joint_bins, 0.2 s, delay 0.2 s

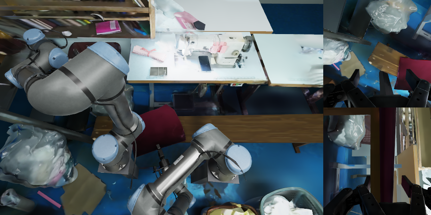R joints 47 -189 -111 -60 21 89, 169 76 -284, 90 43 0, 0 1 100, 62. L joints -35 -93 -113 -64 90 24, 378 605 211, 0 0 -100, 50 -86 0, 88. Camera -165 38 1011, 46 2 -89, 8 -100 1

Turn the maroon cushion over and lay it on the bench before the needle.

124 129 128 127 124 129 150 128 128 128 128 128 128 255
